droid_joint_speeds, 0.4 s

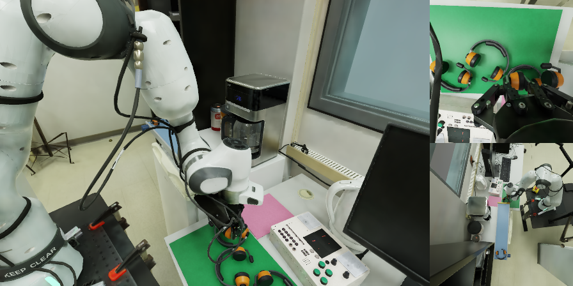R joints -21 31 -2 -134 2 164 -13, 456 -194 88, -1 0 -100, 16 99 0, 35. Camera 106 -503 697, 59 64 -50, 73 -68 -1

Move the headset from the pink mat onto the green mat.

[-0.14, -0.04, 0.08, -0.48, 0.23, 0.45, 0.05, 1.00]
